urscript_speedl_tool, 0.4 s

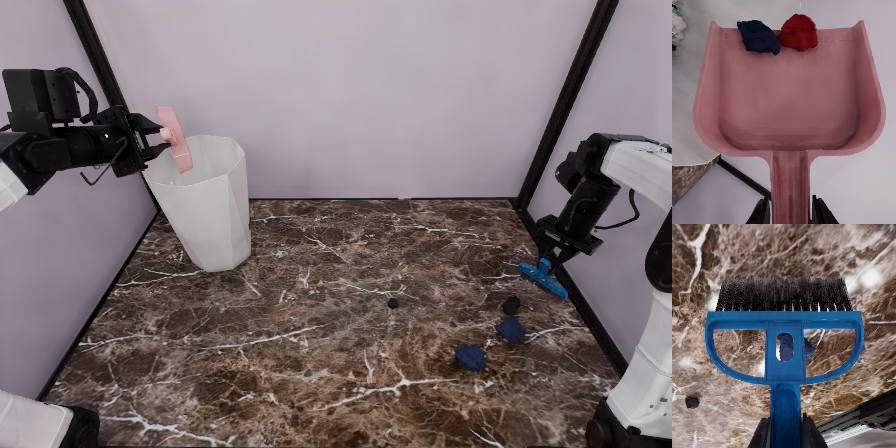R 416 528 476, -19 97 -14, 60 0 -80, 17. L -321 291 582, 34 35 87, -27 -85 45, 23. Camera 676, -1 65 76, 100 1 0

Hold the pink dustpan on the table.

speedl(in_tool([0.000, 0.000, 0.000, 0.00, 0.00, 0.00]), a=5) # right
rq_move(249) # right
speedl(in_tool([0.010, -0.007, 0.003, 0.02, 0.04, -0.03]), a=5) # left
rq_move(255) # left
